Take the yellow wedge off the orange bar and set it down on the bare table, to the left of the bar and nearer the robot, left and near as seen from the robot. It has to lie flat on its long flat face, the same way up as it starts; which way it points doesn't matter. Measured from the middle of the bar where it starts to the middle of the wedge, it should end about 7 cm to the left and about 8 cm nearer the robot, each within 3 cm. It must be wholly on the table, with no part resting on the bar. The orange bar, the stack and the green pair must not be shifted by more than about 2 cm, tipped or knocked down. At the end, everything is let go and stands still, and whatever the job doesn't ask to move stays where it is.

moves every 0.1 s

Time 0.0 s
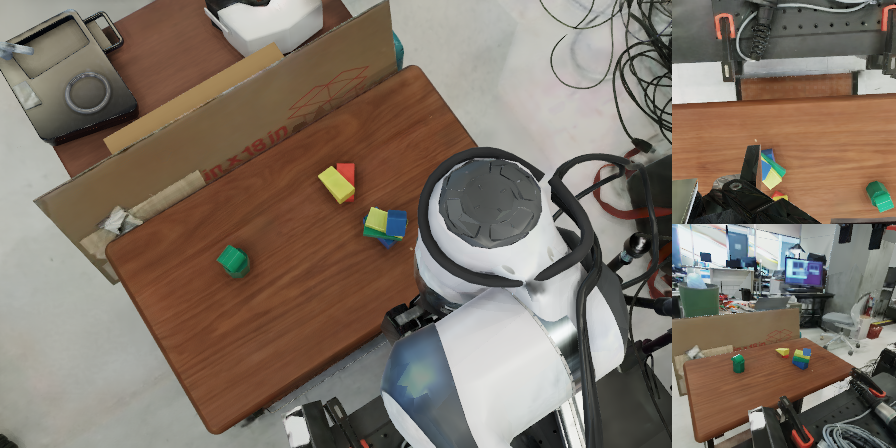C574 R528726287504600495414501449087e586638189

R495509512500500500472
R491517523500499500472
R487525534500499500476
R489522531500499500486
R489523535
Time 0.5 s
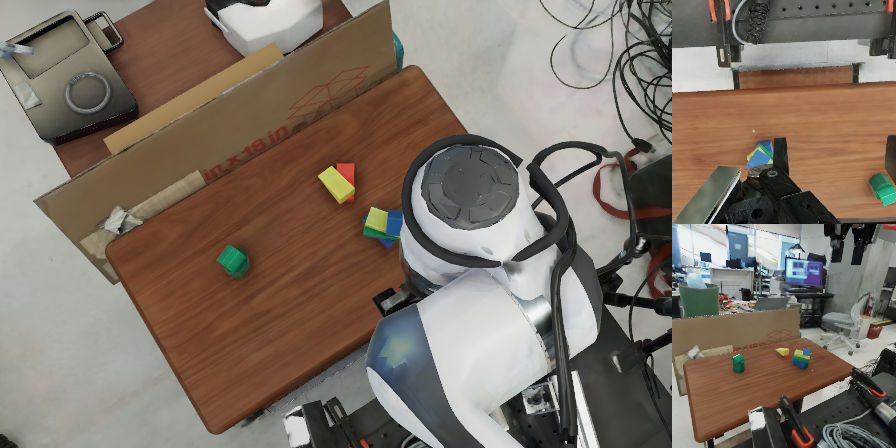C574 R524733294504600496414501449059e582636196

R489523538500497500500
R488524542501497500500
R491520536500497500500
R491522537500497499500
R490523539500497499500
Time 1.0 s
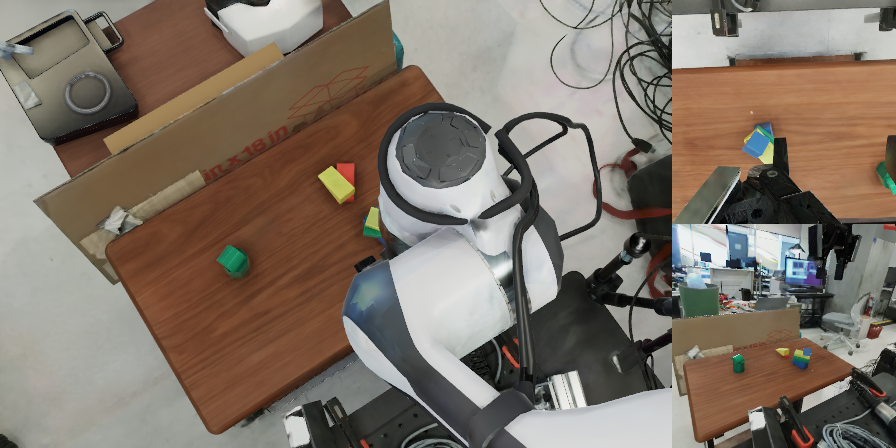C574 R520742304503600496414500448059e574634209

R489526543501497500500
R491522537501497499500
R491524537501497499500
R491525538501497499500
R490528541501497500500
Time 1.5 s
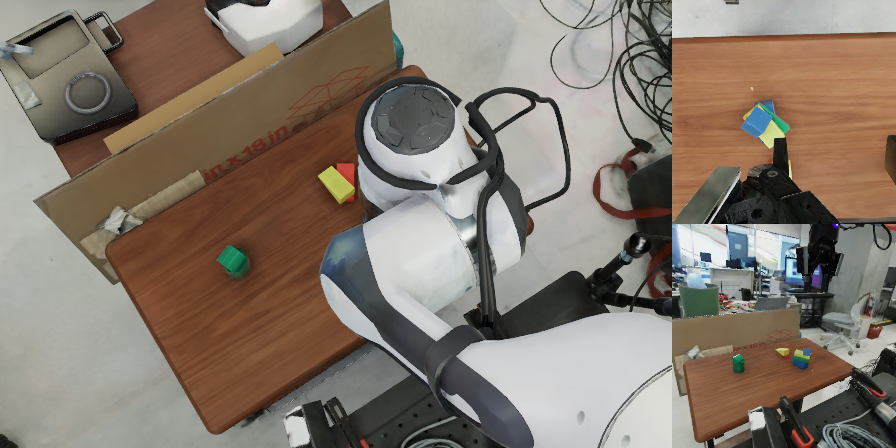C574 R515751315502600497415500447059e567635222

R493523536501497500500
R492526536500497500500
R491528537500497500500
R488531539501497500500
R490526534
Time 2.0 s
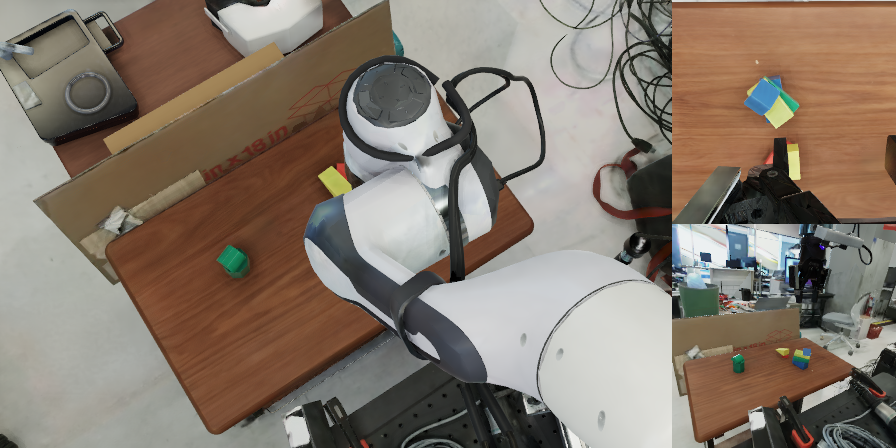C574 R512762326502600498416501445059e560638235

R490528534
R490530535500497501500
R489533537501497501500
R491527532500497501500
R490530531
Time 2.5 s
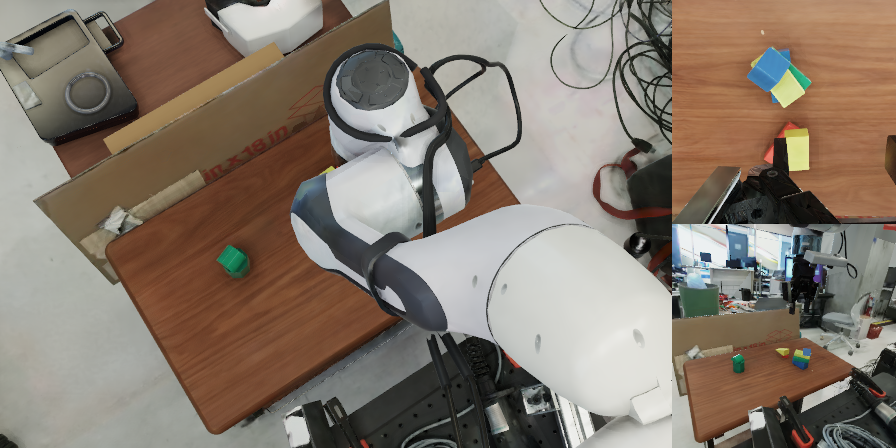C574 R509773336503600498417501444059e554644247

R489532532500497501500
R487536534501497502500
R489530529
R489533528
R489535528
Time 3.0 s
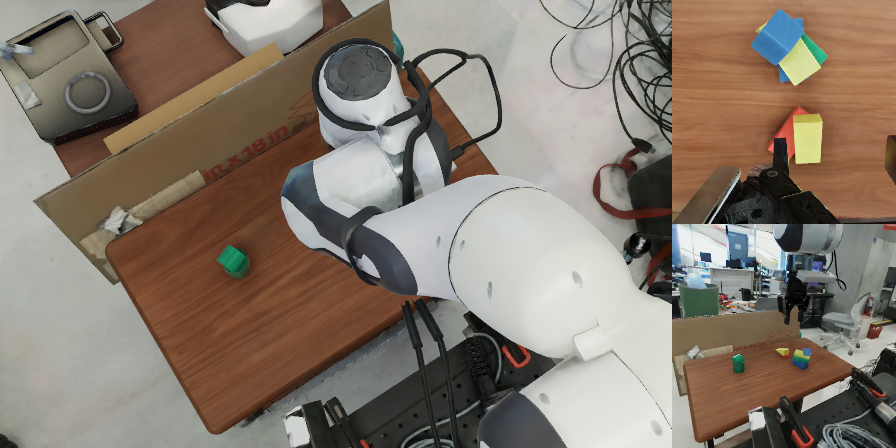C574 R506785344503600499419502442059e548652257

R488537529500498502500
R489532526500498502500
R490530523500498503500
R491526520500498503500
R492522518500498503500
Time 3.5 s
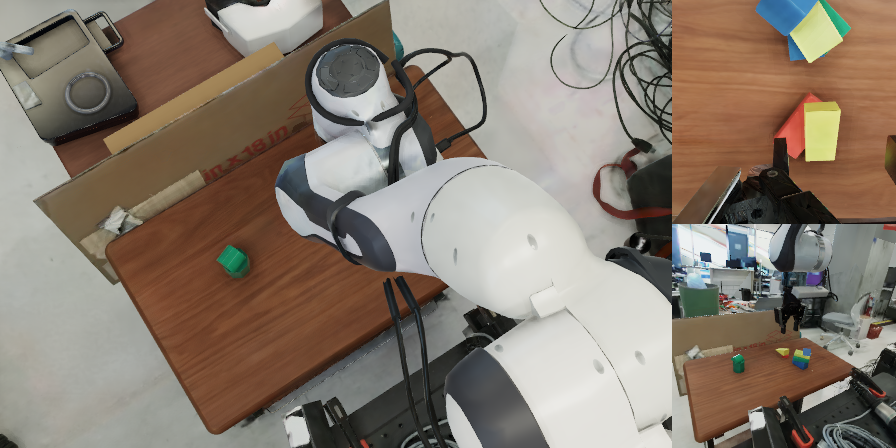C574 R504796351503600500419502441059e544661265

R492519515500498503500
R492516513500499503500
R492513511
R493511510
R494509510
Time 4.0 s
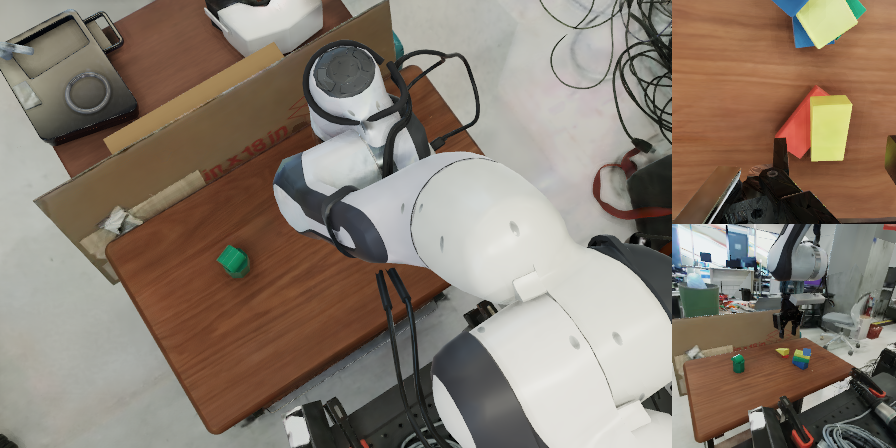C574 R503802353503600500420502440059e543666268

R494509509
R494509509500499503500
R495507508500499503500
R495505506
R496502505
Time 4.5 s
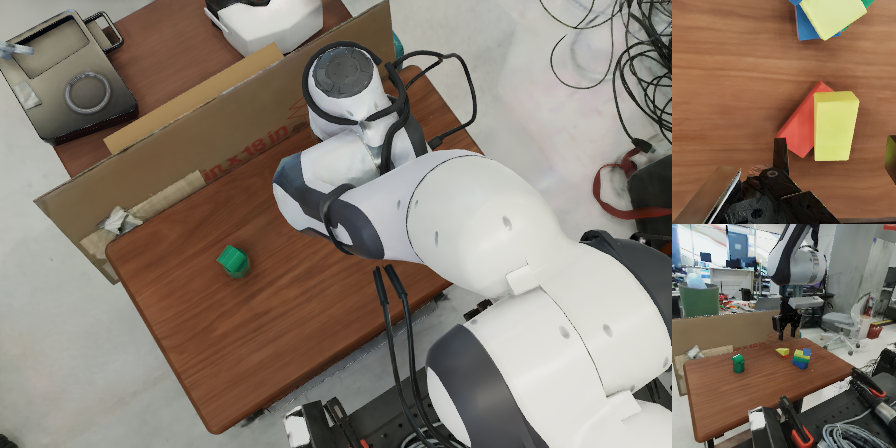C574 R503805355502600500420502440059e542668270

R496500505
R496500504
R496500504
R497500503
R498501502
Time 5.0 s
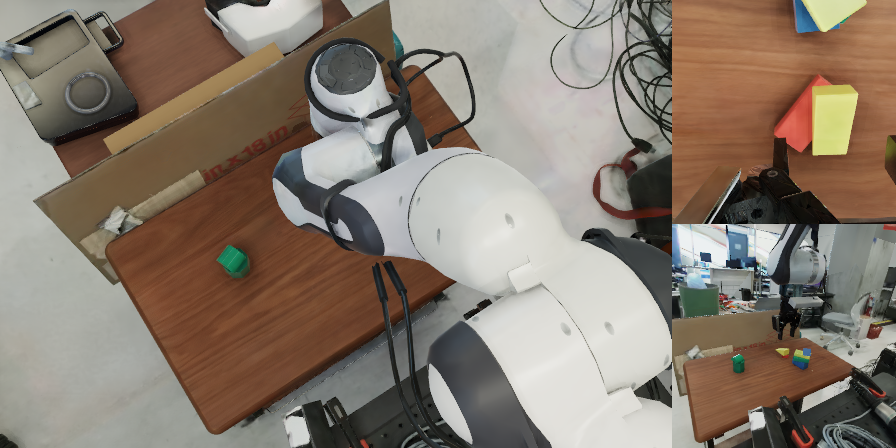C574 R502805356500600500420500440059e543668271

hold
hold
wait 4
R500511496
R499520493
R498527491500499499500
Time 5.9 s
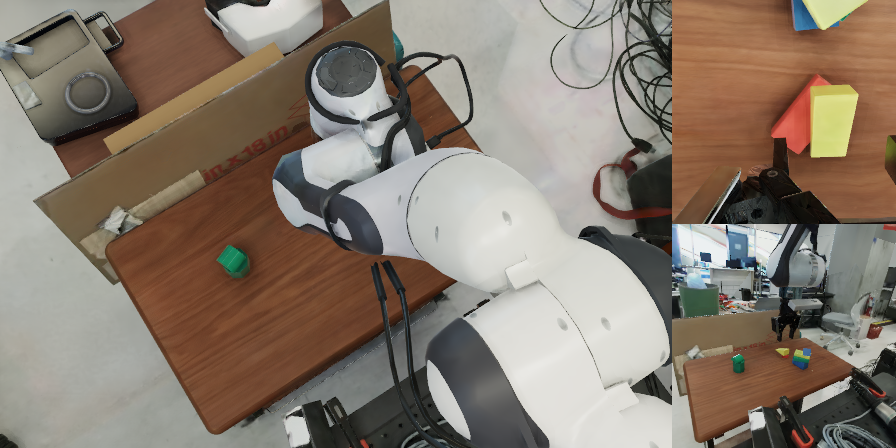C574 R501808355500600500420500440059e542670272

R499523491
R500521494
R500516497
R500513498
R500512499
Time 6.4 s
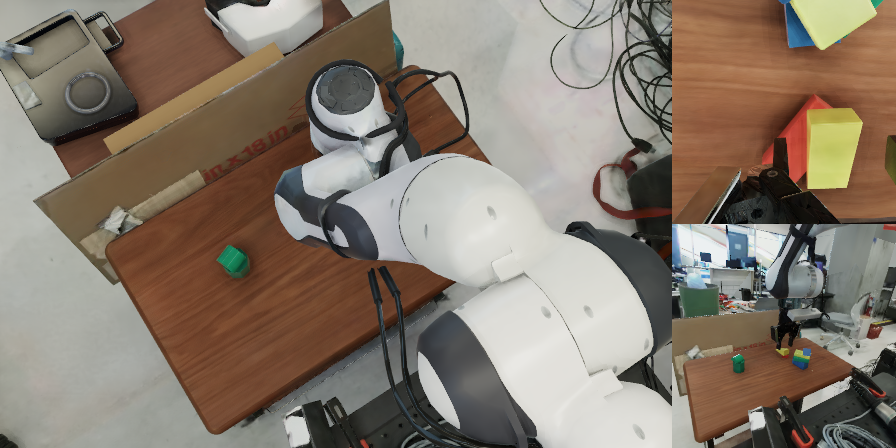C574 R501815353500600499421499439059e541674274

R499511500
R499510501
R499510501
R499510501
R499508501
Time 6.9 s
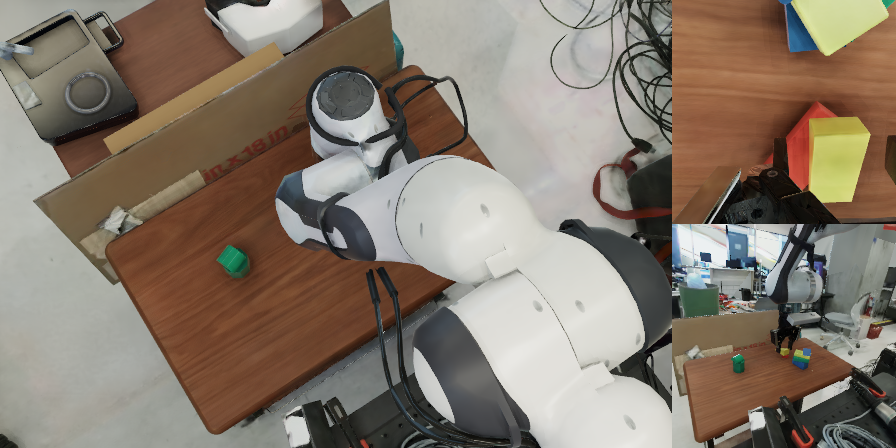C574 R501819353500600499421499439059e540676275

R499505501
R499502501
hold
hold
hold
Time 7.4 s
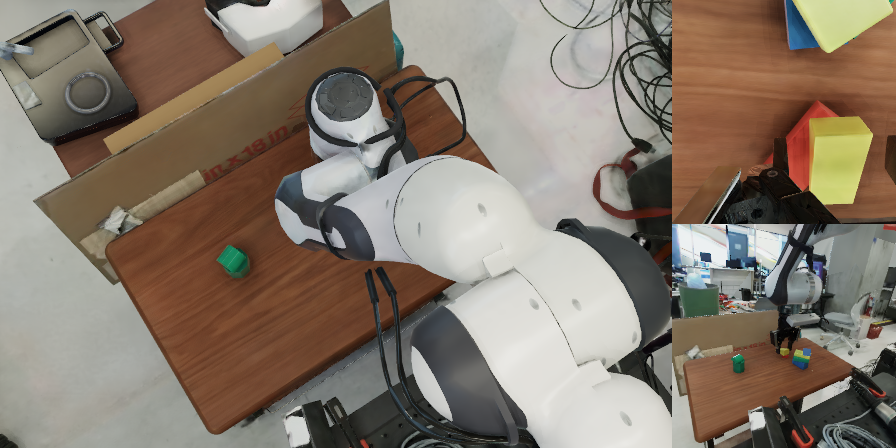C574 R501820354500600500421499439059e540677275

hold
hold
R503500500
R503500500
R502500500
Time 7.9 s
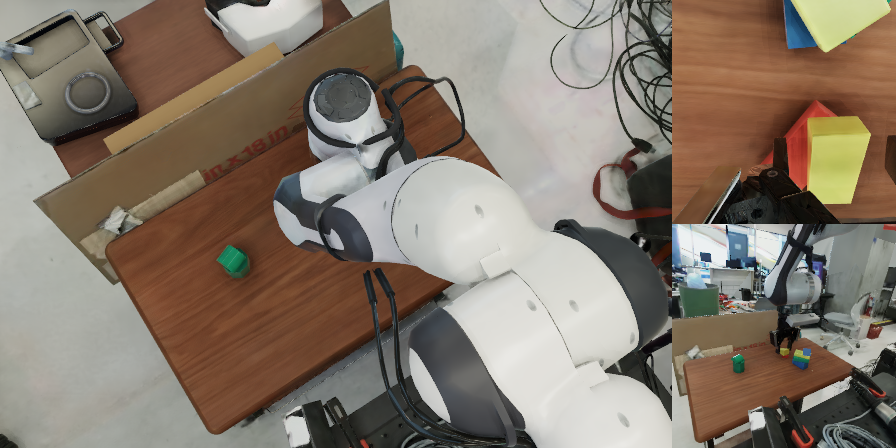C574 R501820354500600500421500439059e540677275

hold
hold
hold
R501500500500501500460
R501500500500501500460
R501500500500500500460
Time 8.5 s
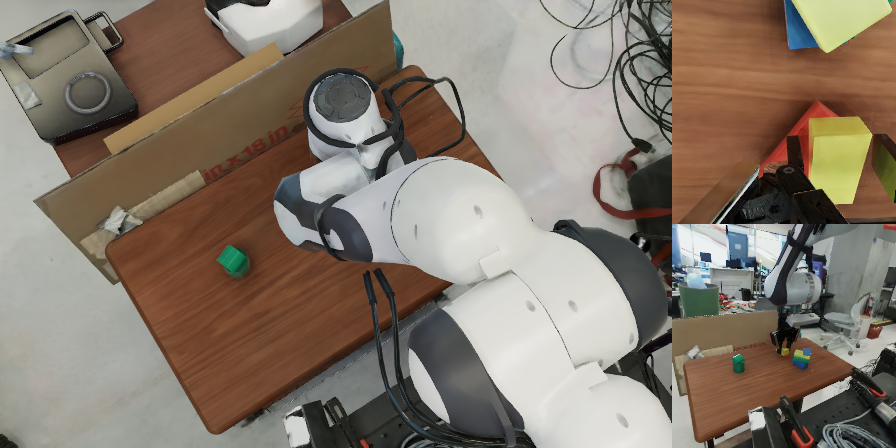C574 R501820354500600500421500439040e539677275

R501500499500500500460
R501500499500500500464
R501500499500500500471
R501500499500500500471
R501500499500500500471
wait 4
R500489499
R500478499
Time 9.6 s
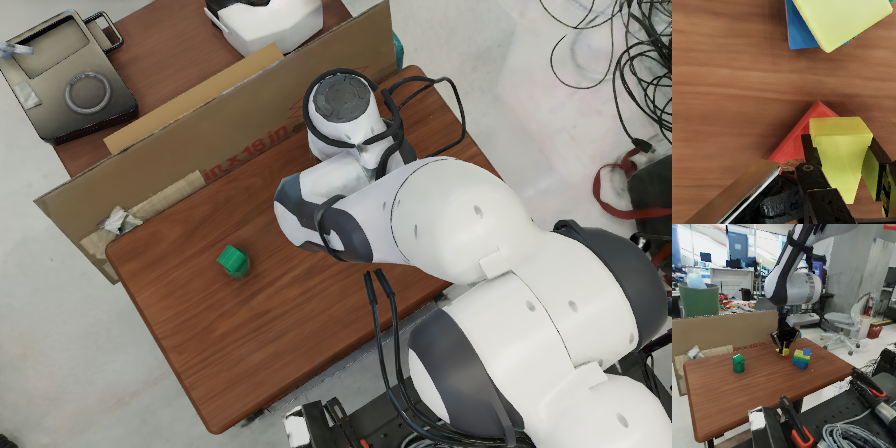C574 R501820354501600500421501439029e540676275

R500468494
R500460487
R501466485
R502475484
R501485486
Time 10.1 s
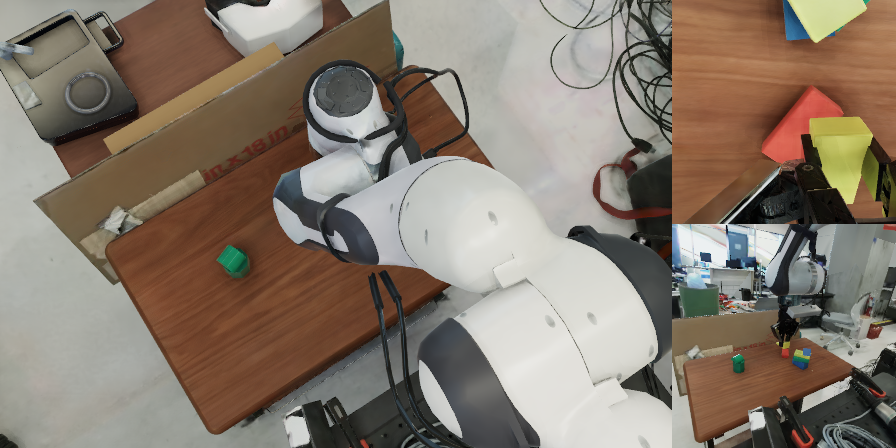C574 R501812353500600502421501439029e541671272

R501491488
R500493490
R499493492
R499492494
R499493496
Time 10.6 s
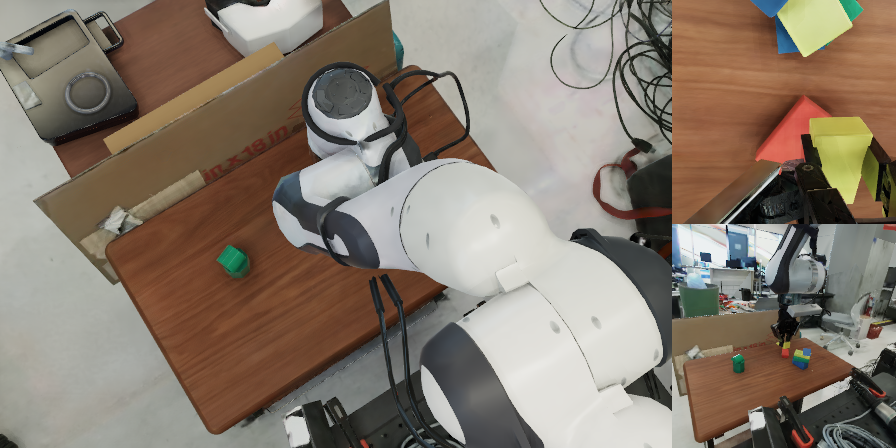C574 R501810351500600500421501439029e541669271

R500495498
hold
hold
R500502500
R500502501
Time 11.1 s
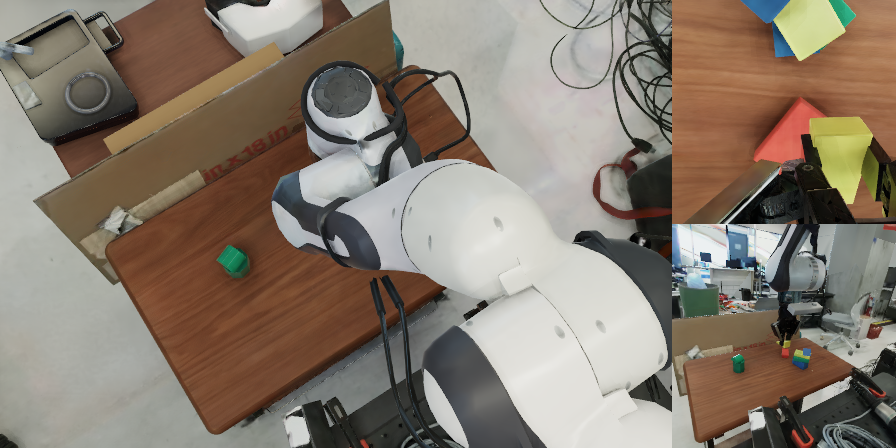C574 R501809350501600500421500439029e541668270

R500502501
R500502502
R500502502
R500502502
R500502502
R500501502
R499502493500493500490
R498502485500485500490
R497502477500478501490
R497500473500474501490
R499499471500473502490
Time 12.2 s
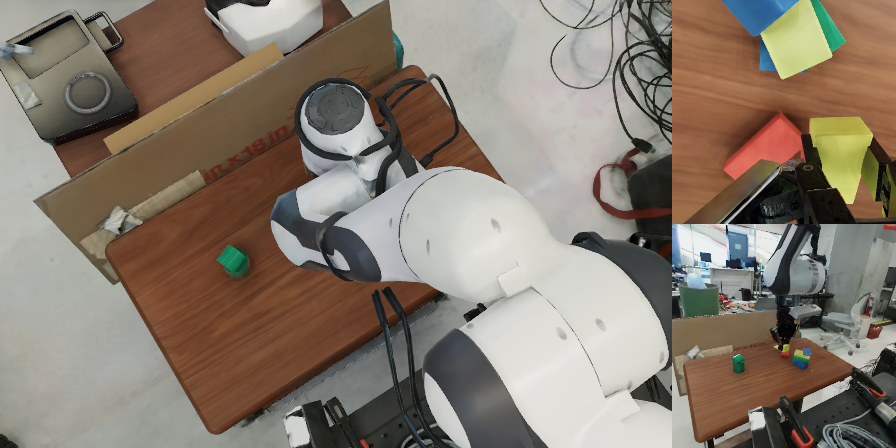C574 R500812344502600499433500426029e542668269

R500498471501472502490
R501500471501472502490
R501502471501472502490
R501509474501479502490
R501512479501487502490
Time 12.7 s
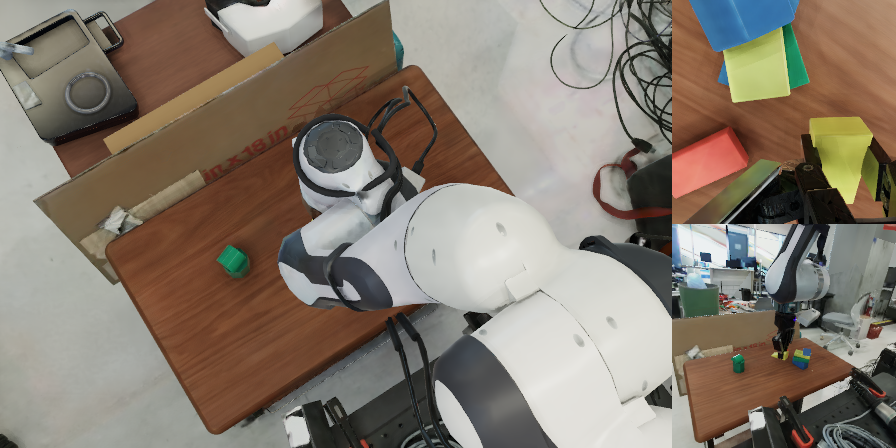C574 R499815334501600499457499410029e543665268

R501514484501492501490
R501511490501495501490
R499512496501496501490
R498512500501497501490
R497513502502497501490
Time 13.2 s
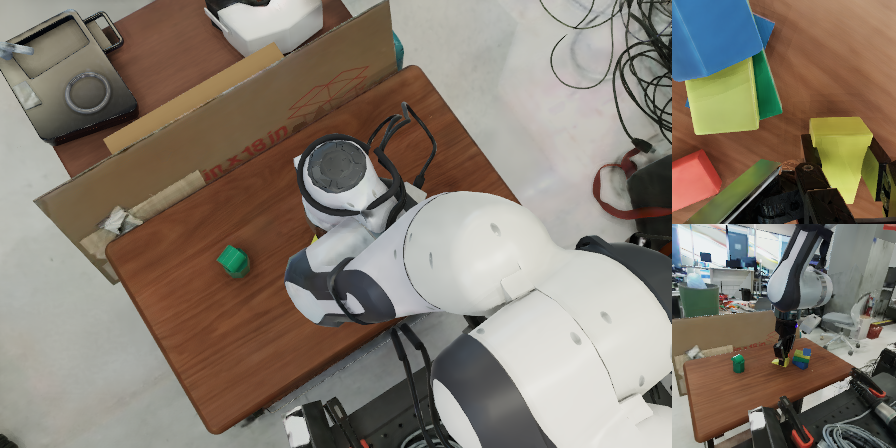C574 R500819330501600498459499409029e543666269

R497513503502497501490
R497513504502497501490
R497513505502497501490
R497512506502497501490
R497509507502497501490
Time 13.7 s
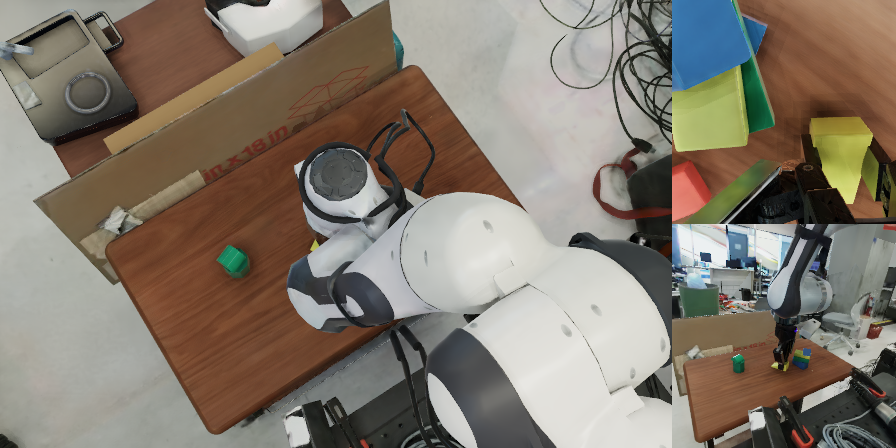C574 R500822329501600498460499409029e542668270

R497507507502497501490
R497505508502497501490
R498503508502497501490
R498503508502497500490
R498503508502497500490
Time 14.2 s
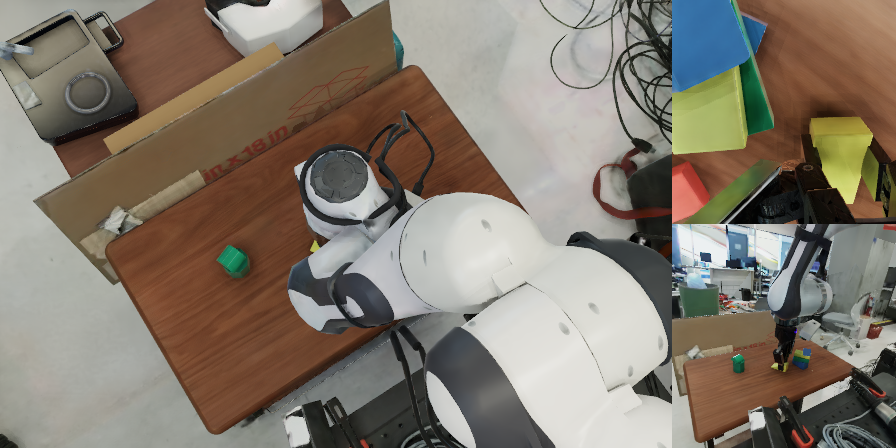C574 R500823329500600499460499408029e542669270

R498503507
R498503506
R498502504
R499501502
hold
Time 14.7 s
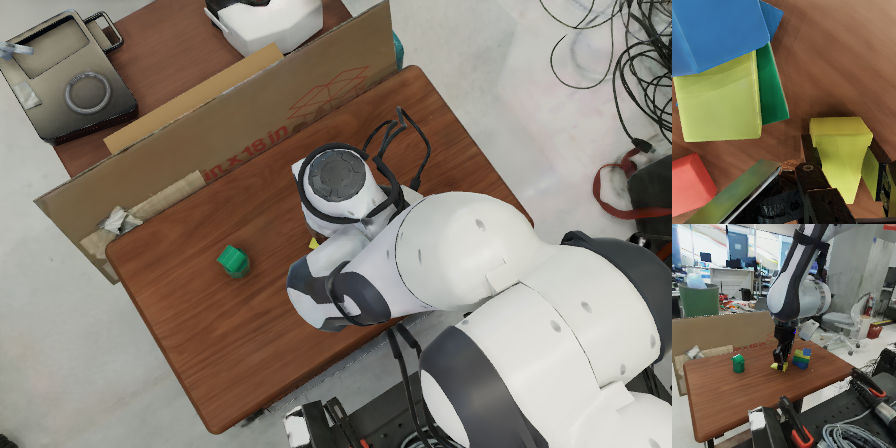C574 R499824331500600500462500407029e541670271

hold
hold
hold
R501499499499501500531
R500499499499501500531
R500499499499501500531
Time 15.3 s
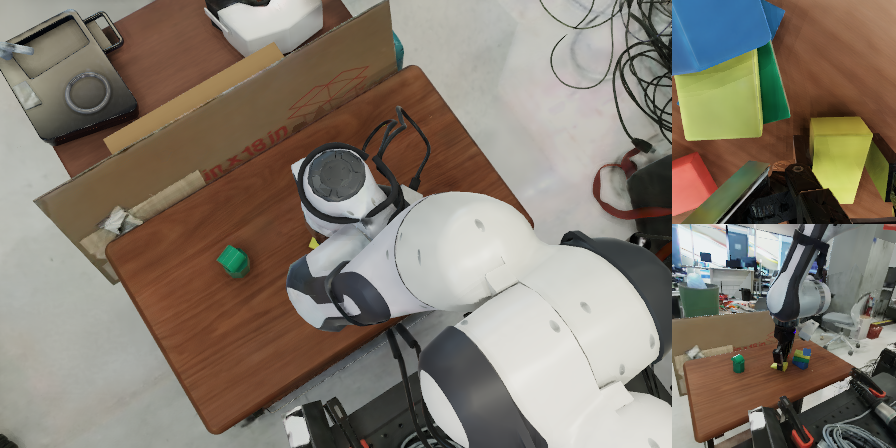C574 R499824331501600500462501407042e541670271

R500500499499501500522
R501500499499501500512
hold
hold
hold
hold
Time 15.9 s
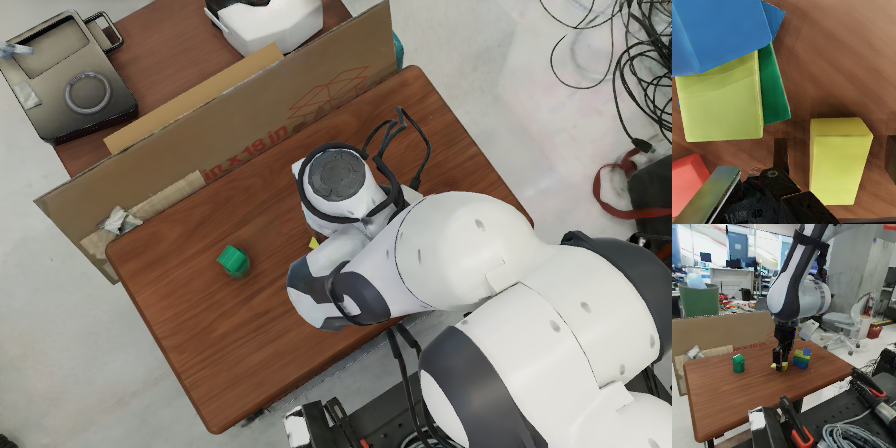C574 R499824331501600500462500407059e541670271

hold
hold
R498499499
R498499499
R498477499
R498454499
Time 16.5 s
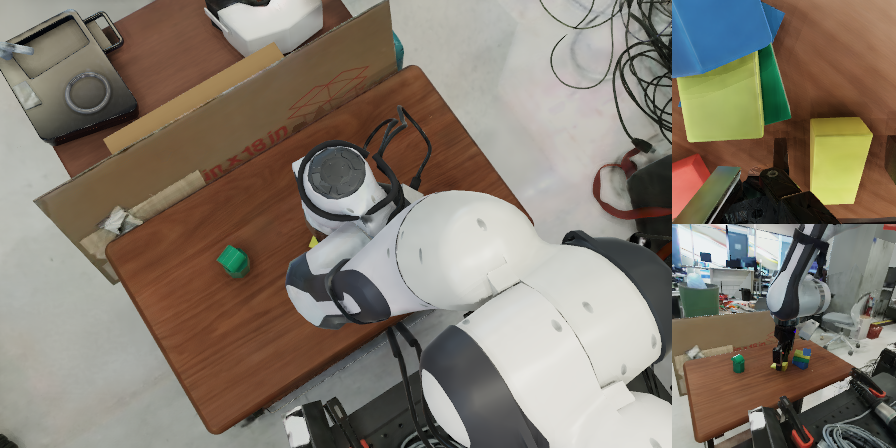C574 R499822331501600499461500408059e541669270

R500431499
R502415497
R505433493
R508457489
R509482487
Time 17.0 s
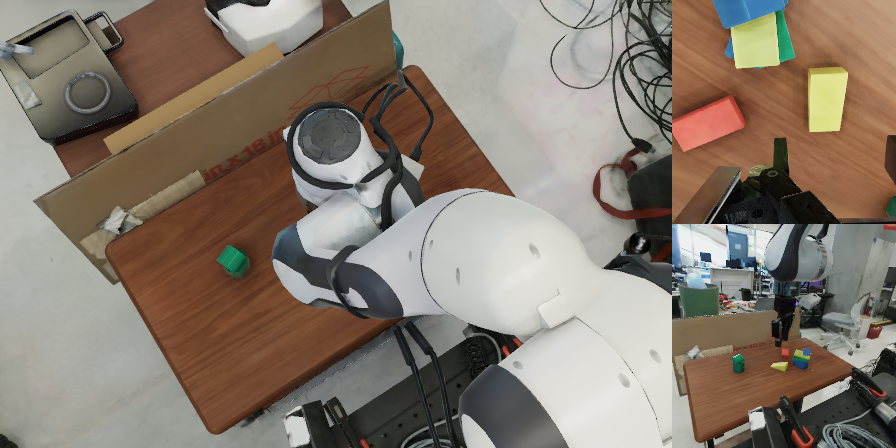C574 R497800333501600500460500408059e546657262

R508497488
R507501490
R505500492
R504498495
R502496498
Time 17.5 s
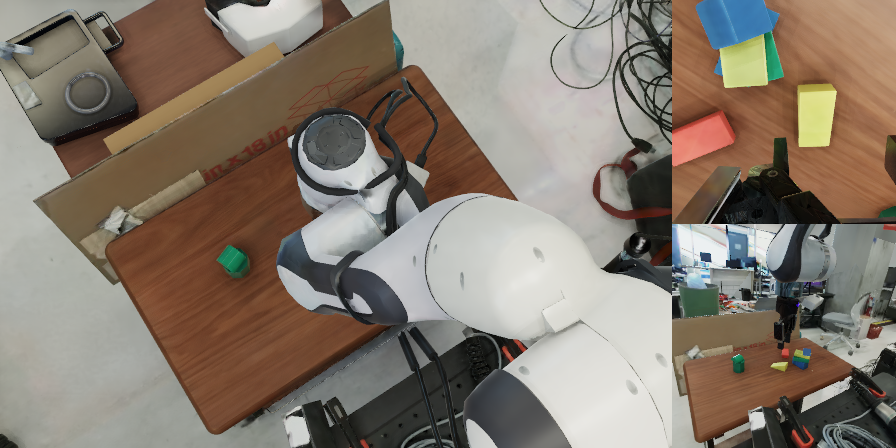C574 R499801330501600498461499408059e547656261

R500495500
R499496501
R499498501
hold
hold
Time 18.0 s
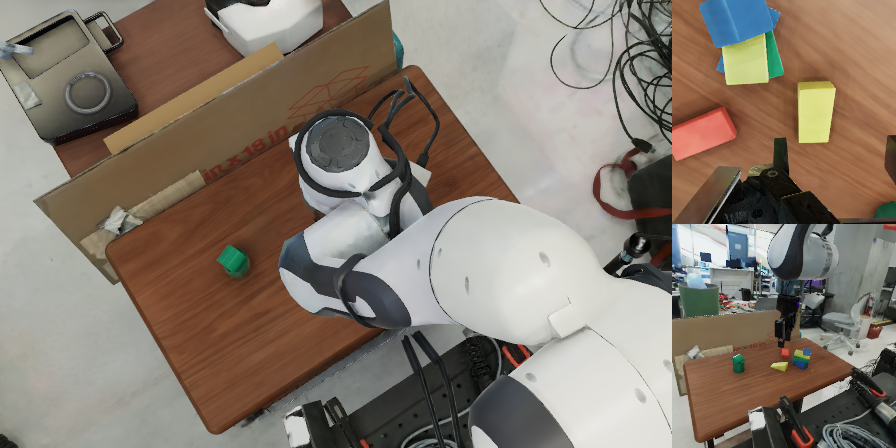C574 R499799330500600500462500408059e548655260

hold
hold
hold
hold
hold
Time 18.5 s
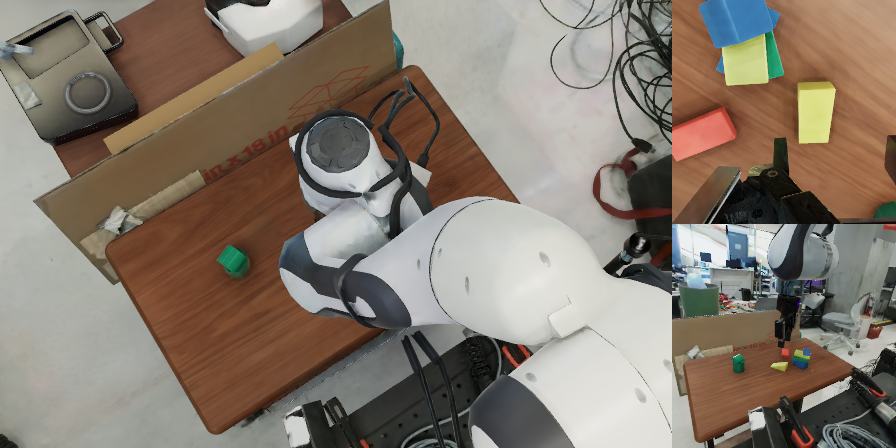C574 R499800330500600500462500408059e548655260

hold
hold
hold
hold
hold
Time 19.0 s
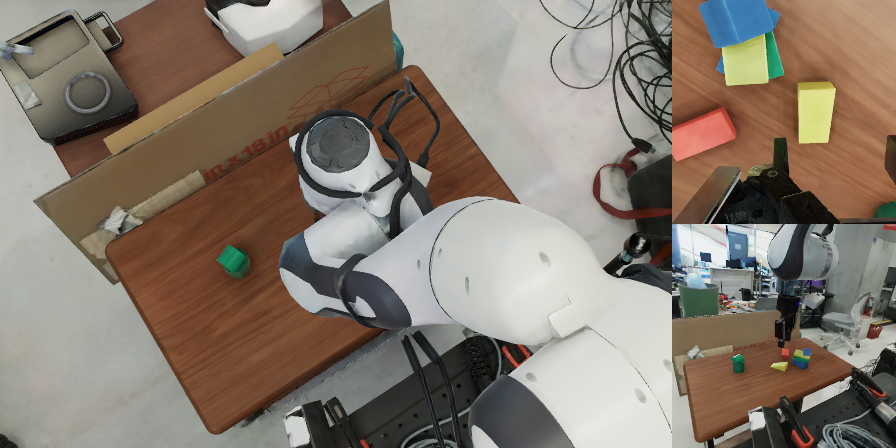C574 R499800330500600500462500408059e548655260

done
